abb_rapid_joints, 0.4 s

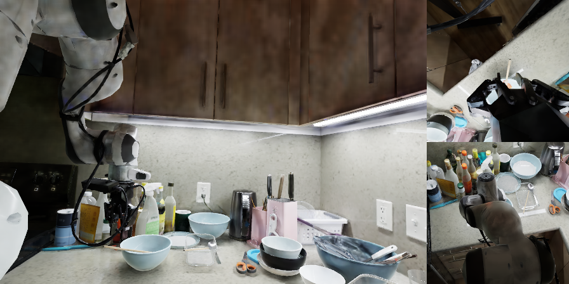R joints 8 11 17 -124 -5 134 37, 507 233 151, -2 -1 -100, 15 99 -1, 48. Camera -55 -310 404, 92 38 8, 38 -93 5
MoveAbsJ [8.0,11.1,17.1,-123.5,-4.9,134.0,37.5], vmax, fine, tool0;
g_MoveTo 47.8;

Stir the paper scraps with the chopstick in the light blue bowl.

MoveAbsJ [8.7,15.4,16.9,-126.4,-7.2,142.1,39.8], vmax, fine, tool0;
g_MoveTo 39.6;
